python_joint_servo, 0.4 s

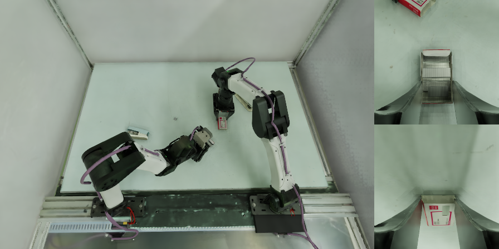R joints 21 139 115 -65 0 23, 402 -132 14, 1 0 -100, -3 -100 0, 41. L joints -56 104 32 44 -4 -2, 243 -34 34, 56 -70 -45, -78 -63 0, 37. Camera -104 35 867, 48 0 -88, -1 -100 -1
right.servo_j([0.365, 2.425, 2.004, -1.140, -0.008, 0.405])
right.gripper.move(0.041)
left.servo_j([-0.984, 1.809, 0.562, 0.772, -0.071, -0.042])
left.gripper.move(0.037)

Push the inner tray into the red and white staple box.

right.servo_j([0.347, 2.300, 1.827, -1.096, -0.011, 0.708])
right.gripper.move(0.038)
left.gripper.move(0.035)
